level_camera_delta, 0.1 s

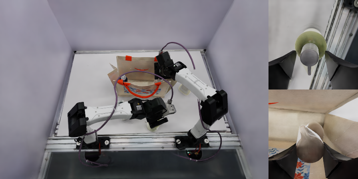R 166 782 549, -6 79 61, 100 1 8, 47. L 118 812 273, 55 82 16, 28 0 -96, 60. Camera 963, 0 87 50, 100 0 0

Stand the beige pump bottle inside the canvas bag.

R505510490494500497454 L500500500500500500499
